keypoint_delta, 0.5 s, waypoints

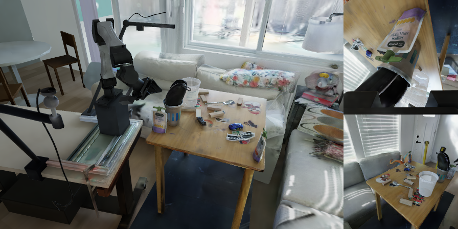R -61 451 916, 69 71 15, -61 44 66, 22. Camera 629, 0 54 84, 100 0 0

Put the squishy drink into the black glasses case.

R479517509511486478495515437
